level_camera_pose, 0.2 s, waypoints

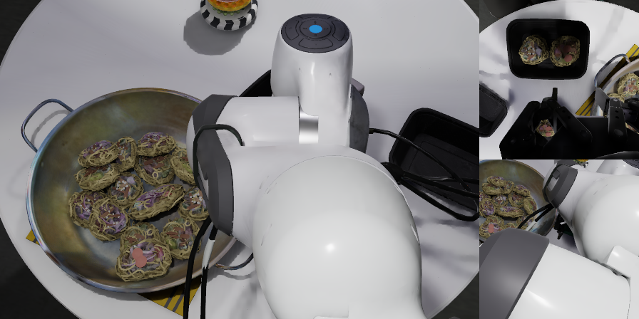R 83 955 439, 2 99 -10, -99 1 -16, 65. Camera 1105, 0 88 47, 100 0 0
R521739360502599490401501484065

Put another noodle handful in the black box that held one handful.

R514739363502599490402500481065
